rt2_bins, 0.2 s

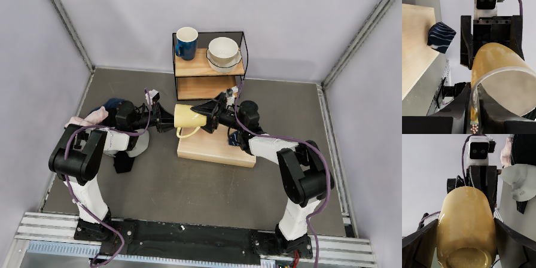R 378 23 221, 38 92 -2, -1 -1 -100, 74. L 366 78 185, 33 -94 -1, 3 0 100, 8. Camera -83 -14 921, 48 1 -88, 7 -100 2

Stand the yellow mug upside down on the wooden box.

0 127 128 126 128 130 128 160 128 128 128 128 127 128 166
